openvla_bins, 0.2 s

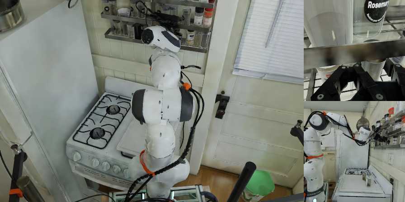R 134 -380 1378, 45 -28 85, 88 32 -36, 44. Camera 1236, 0 -73 -68

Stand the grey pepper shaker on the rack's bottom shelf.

128 128 129 128 128 128 11
